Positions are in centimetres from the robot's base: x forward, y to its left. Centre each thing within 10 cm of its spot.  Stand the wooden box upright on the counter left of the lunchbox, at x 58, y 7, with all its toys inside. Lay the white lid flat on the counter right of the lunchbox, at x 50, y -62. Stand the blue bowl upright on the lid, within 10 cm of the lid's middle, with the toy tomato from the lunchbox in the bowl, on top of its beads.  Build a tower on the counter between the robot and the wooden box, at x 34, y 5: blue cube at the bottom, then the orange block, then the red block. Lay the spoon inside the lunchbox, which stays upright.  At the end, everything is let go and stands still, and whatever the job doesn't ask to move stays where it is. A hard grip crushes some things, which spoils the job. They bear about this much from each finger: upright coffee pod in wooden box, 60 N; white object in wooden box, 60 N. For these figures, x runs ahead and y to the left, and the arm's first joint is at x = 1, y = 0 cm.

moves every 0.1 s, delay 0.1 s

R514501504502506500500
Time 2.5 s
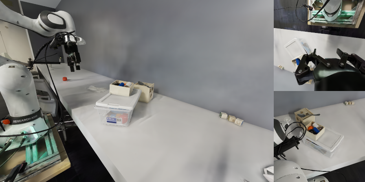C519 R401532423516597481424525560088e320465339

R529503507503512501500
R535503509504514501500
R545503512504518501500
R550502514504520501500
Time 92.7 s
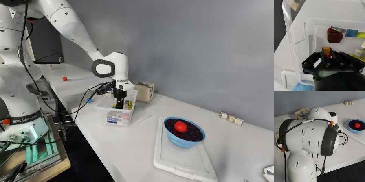C519 R480585387500600496502504600029e382451378

R493418500
R490413501
R475425512500494500490
R461438522499490501490
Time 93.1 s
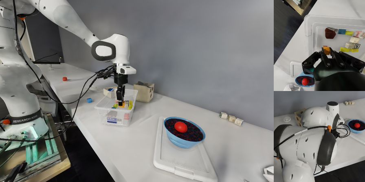C519 R480562388501600496502504600029e370448376

R452462529499487501490
R448481531499485501490
R446494529500485501490
R456501518500488501490
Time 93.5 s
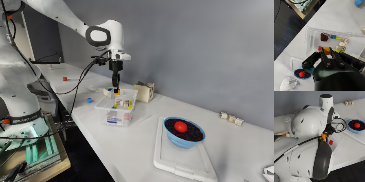C519 R471552397501600496493504600029e360447374

R456501517500488501490
R456500519500488500490
R452500524500487500490
R459499519501489500490
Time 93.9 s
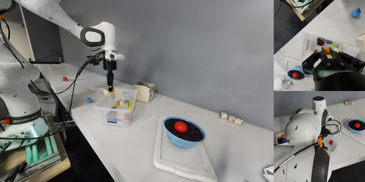C519 R462553403501600495483505598029e352447372

R457500520501489500490
R456501521501488501490
R451503525501487501490
R459502520502489501490
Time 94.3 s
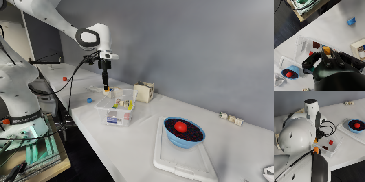C519 R452553410502600494473506596029e346448370

R458504520502489501490
R457507520502488501490
R453510524502487501490
R461508518502489501490
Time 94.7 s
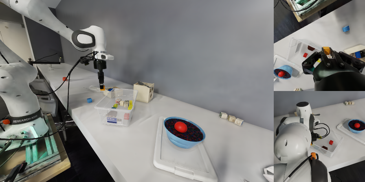C519 R443554417502600494463506593029e341449368

R461510519502489500490
R462512520502488500490
R458516524502487500490
R467513519502489499490
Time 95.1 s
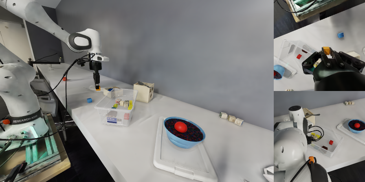C519 R433557424501600494454506588029e338450366

R467514519503489499490
R467515520503489499490
R462518524503487499490
R470515518503490499490
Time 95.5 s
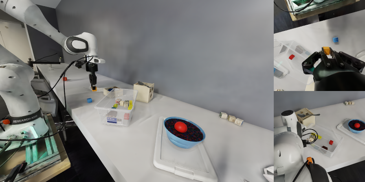C519 R423562431501600494444506582029e336451364

R469517518503490499490
R469520518503490499490
R467522520503489499490
R473519517503490499490
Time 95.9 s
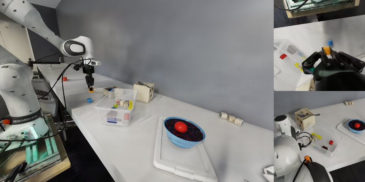C519 R414567438502600495436506576029e337451363

R481523511502493500490
R489525506502496500490
R493527504502497501490
R494526503
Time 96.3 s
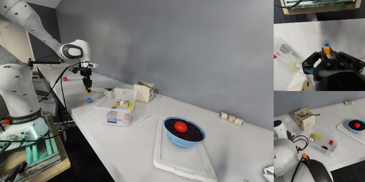C519 R410571440504600495432506573029e338451363

R494522503
R494519503
R494516503
R494515502
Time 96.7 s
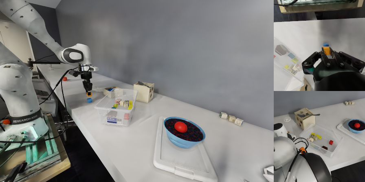C519 R410576441503600495431506572029e341449366

R494514502
R494514502
R495511501
R495508501
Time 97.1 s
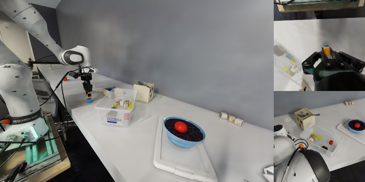C519 R409579441503600495431505572029e343449368

R496506501
R496504501
R496504500
R496504500
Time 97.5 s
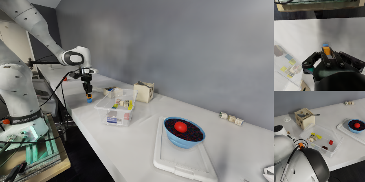C519 R409580441502600495431505572029e343449369

R497503499
R498502499
hold
R501499498
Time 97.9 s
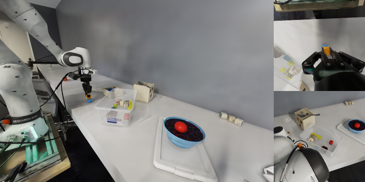C519 R408581442502600497431504572029e343449369

R502498498
R502498498
R502498498
R502498498
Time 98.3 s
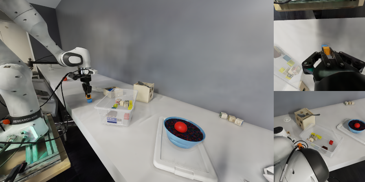C519 R408581442502600497431504572029e343449369

R501499499
hold
hold
hold
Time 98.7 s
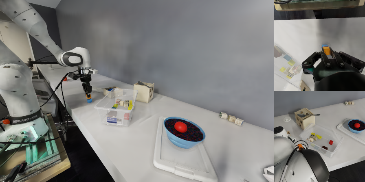C519 R408581441503600497431504572029e342449369

hold
R501503501
R503505502
R503505502
R503505502
R502505502500499500521
R502505503500499500521
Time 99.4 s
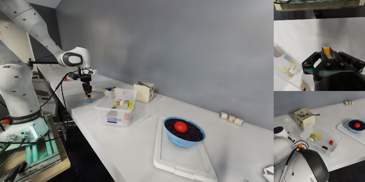C519 R408581441503600497431504572029e342449369

R502504502500499500521
R501503502500499500514
R501502501499499500505
hold
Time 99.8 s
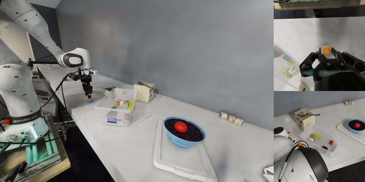C519 R408583442503600497430504572050e344449370

R501499501
R502498501
R502497501
R502498501
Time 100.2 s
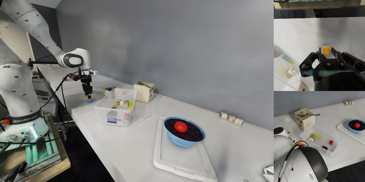C519 R409583442503600497430504571050e344449370

hold
hold
R501477498500502500500
R503454497
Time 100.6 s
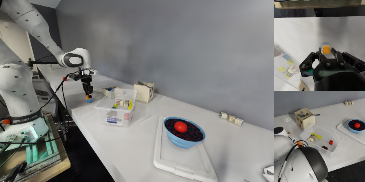C519 R409582442503600497430504571050e343449370

R513448489500507500500
R522450480501511500500
R529460472501515500500
R520476475500512500500
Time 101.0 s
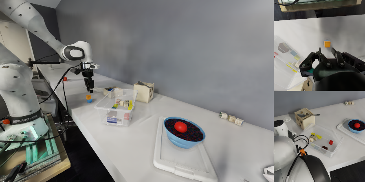C519 R414570441504600497434504575050e339450366

R521482475500513501500
R522484475500514501500
R528482473500516501500
R522484478500513501500
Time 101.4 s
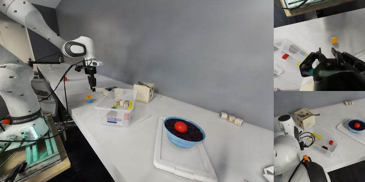C519 R423565434504600498444504583050e336451365

R523484478500514501500
R524485477500515501500
R529484474500517502500
R522488479500513502500
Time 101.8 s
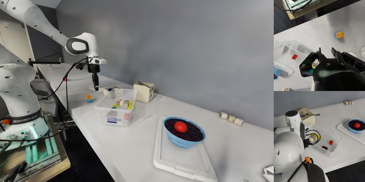C519 R432561427505600498456504590050e336451367

R524490479500514503500
R526493479500514503500
R531493476500516503500
R524495481500513503500
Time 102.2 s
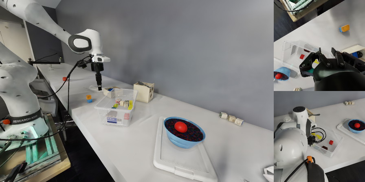C519 R441558420506600498468503595050e338450368

R526497480500513503500
R528498480500514503500
R533498476500515502500
R526499482500512502500
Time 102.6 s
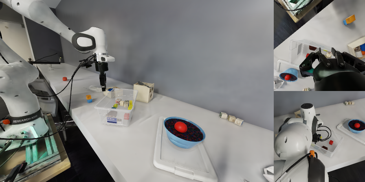C519 R452556412505600498482503598050e344449371

R528500481501513502500
R531501481501514502500
R536501478501515501500
R529502483501512501500
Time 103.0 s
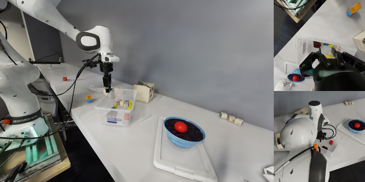C519 R459556407504600498493502600050e349448373

R531503482501512501500
R534503482501513501500
R539502479501515500500
R532502484501512500500
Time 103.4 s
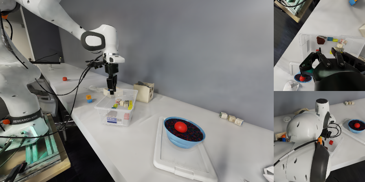C519 R468556400504600499505501600050e357447374

R533507483500512500500
R535511483500513500500
R537513482501513500500
R530512486501511500500
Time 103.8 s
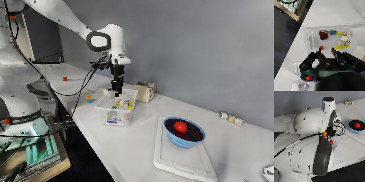C519 R477557393504600499516501599050e365448375

R522517491501508500500
R514521498501505500500
R509522502501504500500
R506520503501503500500
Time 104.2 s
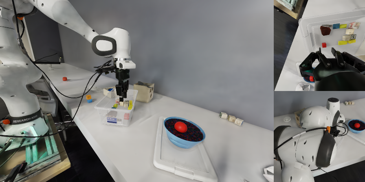C519 R484562389503600498523501597050e372449376

R505517502501503500500
R504514502501503499500
R503512502501503499500
R502511502
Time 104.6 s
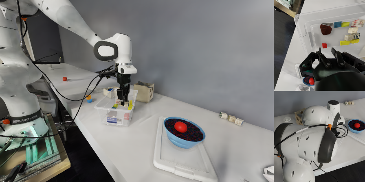C519 R485568389503600498524501597050e377450377

R501510502
R501511501
R500508501
R500506502
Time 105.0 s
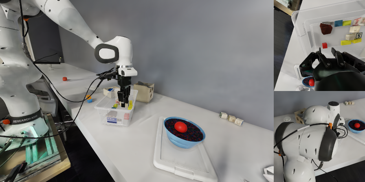C519 R486570389503600498524501597050e378450377

R499503502
R499502503
R499501503
R499501503
R498501503
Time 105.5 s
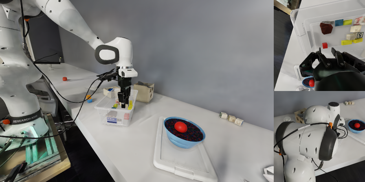C519 R486571388503600498525501597050e379450377

R497501503
R497501503
R497501503
R497501503
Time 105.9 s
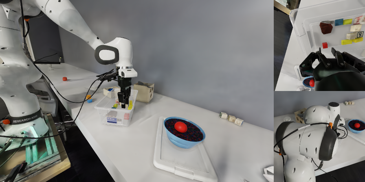C519 R486571388504600498526501597050e379450377

R498500502
R498499501
hold
R499498500
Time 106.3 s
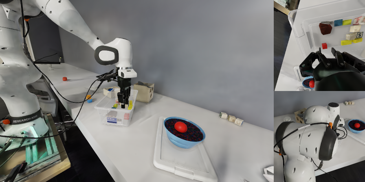C519 R486571389503600499526500597050e379450377

R499498500
R499498500
R499498500
hold
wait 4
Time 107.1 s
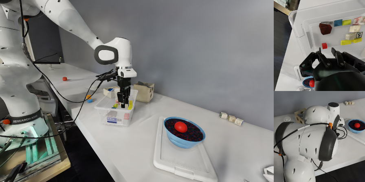C519 R486571389504600499526500597050e378450377

hold
R501507500499495497500
R503515500499491493500
R504525500498487491500
R503530498497486491500
R503526497497488493500
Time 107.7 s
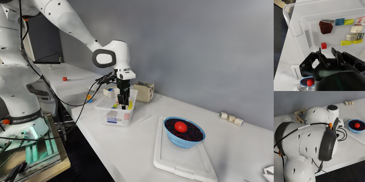C519 R487575390510599500520498598050e379450377

R505525497497491496500
R506522497498494498500
R508521497498496499500
R508520497498496499500
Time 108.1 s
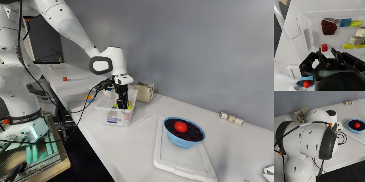C519 R486581390515599500514498599050e380450377

R508518497498497500500
R508517497498497500500
R508516497498497500500
R509515497498497500500
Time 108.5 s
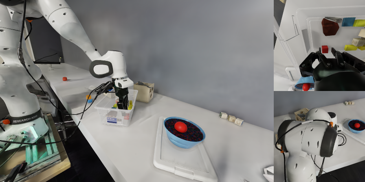C519 R486585390515599500514498599050e383451378

R508514497498497500500
R508511497498497500500
R508508497498497500500
R508506497498497500500
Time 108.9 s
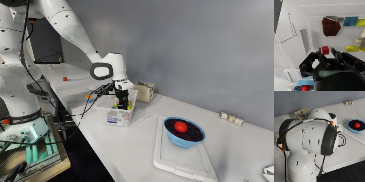C519 R487587390515599499513499599050e385452378

R508505497498497499500
R508504497499497500460
R507503498499498500460
R505502499499499500460
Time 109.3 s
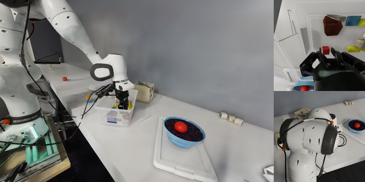C519 R487588389515599499511500599042e386452379

R503501500500500500463
R501500500500500500471
R499500500500501500471
R498500500500501500471
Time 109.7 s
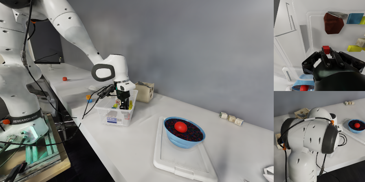C519 R489588389515599498510500599029e387453379

hold
hold
hold
hold
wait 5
